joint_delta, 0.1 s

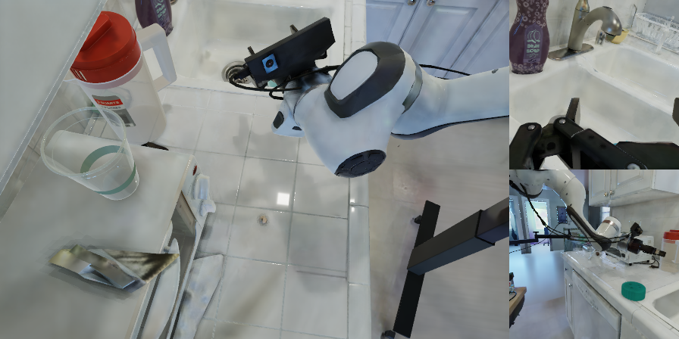R joints 47 53 -36 -90 -79 133 -58, 789 82 370, 70 -69 -19, -64 -72 25, 88. Camera 589 570 824, 20 -42 -89, -90 -43 0

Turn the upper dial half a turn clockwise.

R550464499438366523330499
